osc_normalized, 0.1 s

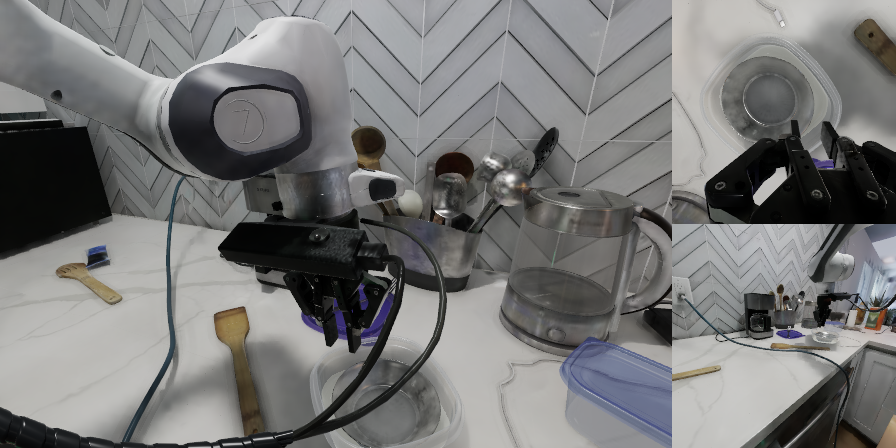R 530 -247 102, 2 -11 -99, -6 99 -11, 28. Camera 247 -427 382, 78 51 -36, 53 -84 -3

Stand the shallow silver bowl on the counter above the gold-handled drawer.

[-0.001, -0.001, -0.020, 0.032, -0.004, 0.006, 0.36]
